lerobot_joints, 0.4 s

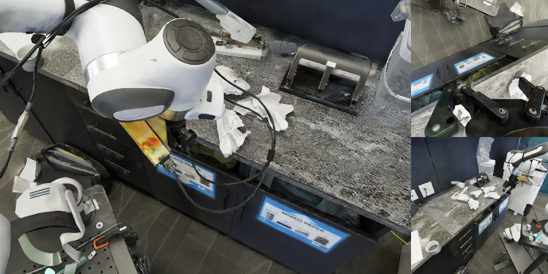R joints -21 -24 34 -142 39 118 -24, 399 193 202, -5 36 -93, -26 90 36, 87. Camera 284 -221 757, 27 51 -81, 88 -47 0
{"j1.pos": -20.7, "j2.pos": -23.8, "j3.pos": 34.2, "j4.pos": -142.3, "j5.pos": 39.1, "j6.pos": 118.1, "j7.pos": -24.3, "grip.pos": 100}

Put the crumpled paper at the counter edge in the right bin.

{"j1.pos": -33.8, "j2.pos": -16.3, "j3.pos": 45.1, "j4.pos": -141.8, "j5.pos": 47.2, "j6.pos": 130.9, "j7.pos": -53.9, "grip.pos": 100}
